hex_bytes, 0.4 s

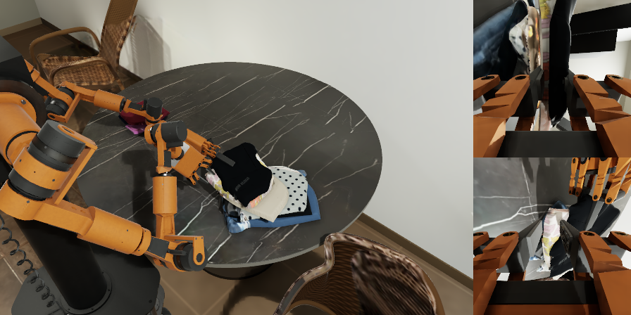R -96 910 895, 38 85 37, 60 -52 61, 29. L -25 922 963, 86 23 -46, 17 -97 -18, 17. Camera 1053, 0 68 74, 100 0 0

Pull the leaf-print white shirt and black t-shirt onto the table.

81B80A71A8047FE82293A8197CF6E29017F9847FFF
